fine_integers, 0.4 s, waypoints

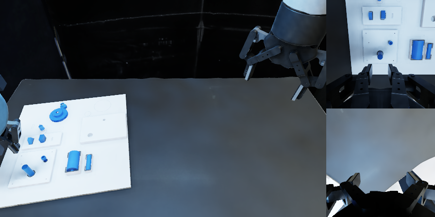R 337 -255 314, 0 1 -100, -67 -74 -1, 85. L 328 341 154, 0 0 -100, 11 -99 0, 30. Camera 22 -30 597, 68 -2 -73, -5 -100 -1
33671,-25498,31411,-29243,11226,-11,8495,32839,34058,15402,-31361,-1708,-19,2978

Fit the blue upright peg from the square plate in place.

done
